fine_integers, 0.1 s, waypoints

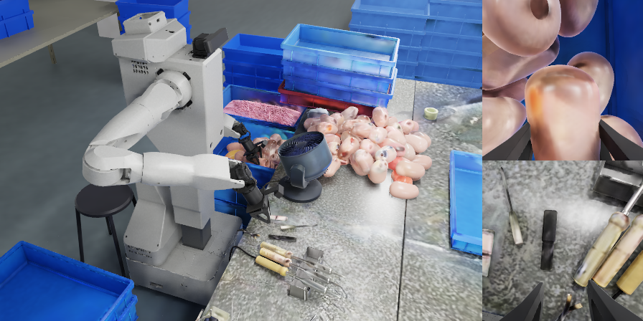R 496 -389 128, 48 13 -87, 25 -97 0, 38. L 225 374 -190, 57 0 -82, -1 -100 0, 49. Camera 805 -1510 1166, -28 78 -56, 94 34 0
49601,-38857,12806,-29507,-3677,-7784,3810,22544,37418,-19008,29962,-122,9354,4893

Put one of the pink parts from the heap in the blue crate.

49419,-38658,12744,-29512,-3714,-7708,3928,22770,37612,-19754,29910,97,9536,2459
